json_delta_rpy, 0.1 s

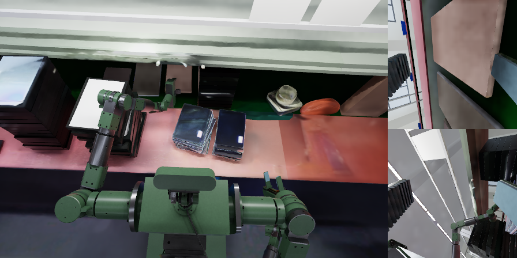R 176 -392 182, 79 29 53, 46 28 -84, 85. L 771 117 75, 87 -10 -49, -49 -1 -87, 86. Camera -100 -15 1176, 46 0 -89, 3 -100 2

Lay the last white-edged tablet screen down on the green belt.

{"right": {"grip": 1.00}, "left": {"position": {"x": 0.5, "y": -0.3, "z": 2.3}, "rotation": {"roll": 0.0, "pitch": -0.2, "yaw": 0.0}}}
